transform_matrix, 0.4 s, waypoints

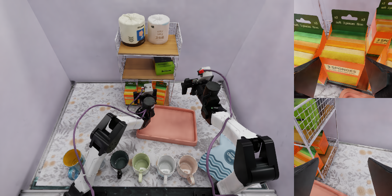R 509 -223 261, 98 21 -5, 21 -98 0, 90. L 555 38 120, 98 20 -1, 20 -98 -2, 82. Camera -97 12 862, 64 0 -77, 0 -100 0
right matrix: 0.053 0.213 0.976 0.509 0.009 -0.977 0.213 -0.223 0.999 -0.003 -0.053 0.261; gripper: 0.090
left matrix: 0.015 0.197 0.980 0.555 -0.018 -0.980 0.197 0.038 1.000 -0.021 -0.011 0.120; gripper: 0.082

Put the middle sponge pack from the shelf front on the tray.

right matrix: 0.066 0.213 0.975 0.503 0.010 -0.977 0.213 -0.229 0.998 -0.004 -0.067 0.263
left matrix: 0.017 0.197 0.980 0.555 -0.021 -0.980 0.197 0.038 1.000 -0.024 -0.013 0.120; gripper: 0.041
